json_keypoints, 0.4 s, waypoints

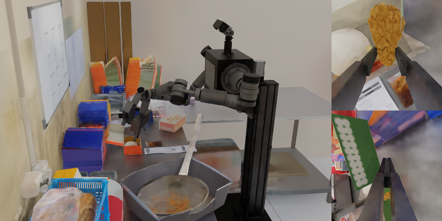R 600 -129 66, 46 65 -61, -5 -67 -74, 0. L 504 -47 46, 23 -21 -95, -45 -89 9, 29. Camera 511 1777 885, -9 -93 -34, -100 10 0
{"right": {"points": [545.7, -206.5, 139.3, 601.0, -122.1, 73.5, 599.9, -135.5, 58.6]}, "left": {"points": [475.7, -21.4, 159.4, 492.6, -69.0, 47.8, 514.9, -25.2, 43.3]}}

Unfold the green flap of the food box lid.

{"right": {"points": [545.5, -206.9, 138.7, 600.8, -122.2, 73.4, 599.8, -135.4, 58.5]}, "left": {"points": [473.0, -21.7, 154.6, 488.5, -73.7, 43.6, 515.7, -20.9, 38.6]}}
